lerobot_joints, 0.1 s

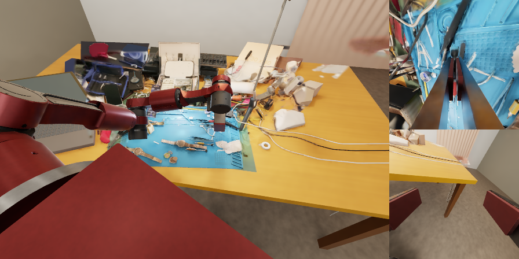R joints 74 -67 -79 -127 18 43 -8, 428 -425 89, 94 -1 -33, 9 -95 29, 92. L joints -130 -78 149 -99 -20 104 1, 615 290 52, 33 11 -94, -80 -49 -34, 3. Torso joints 502. Base. Head 37 49. Camera 81 35 656, 53 39 -75, 60 -80 0
{"right_j1.pos": 74.4, "right_j2.pos": -66.5, "right_j3.pos": -79.4, "right_j4.pos": -127.3, "right_j5.pos": 17.6, "right_j6.pos": 42.6, "right_j7.pos": -8.0, "right_grip.pos": 100, "left_j1.pos": -129.6, "left_j2.pos": -78.1, "left_j3.pos": 148.5, "left_j4.pos": -98.5, "left_j5.pos": -20.1, "left_j6.pos": 104.0, "left_j7.pos": 0.9, "left_grip.pos": 3, "t1.pos": 502.0, "forward.pos": 0.0, "left.pos": 0.0, "turn_left.pos": 0.0, "pan.pos": 37.2, "tilt.pos": 48.8}

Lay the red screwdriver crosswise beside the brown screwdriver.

{"right_j1.pos": 74.4, "right_j2.pos": -66.5, "right_j3.pos": -79.4, "right_j4.pos": -127.3, "right_j5.pos": 17.6, "right_j6.pos": 42.6, "right_j7.pos": -8.0, "right_grip.pos": 100, "left_j1.pos": -129.5, "left_j2.pos": -72.7, "left_j3.pos": 154.1, "left_j4.pos": -107.8, "left_j5.pos": -31.6, "left_j6.pos": 104.4, "left_j7.pos": -8.0, "left_grip.pos": 0, "t1.pos": 502.0, "forward.pos": 0.0, "left.pos": 0.0, "turn_left.pos": 0.0, "pan.pos": 37.1, "tilt.pos": 48.7}
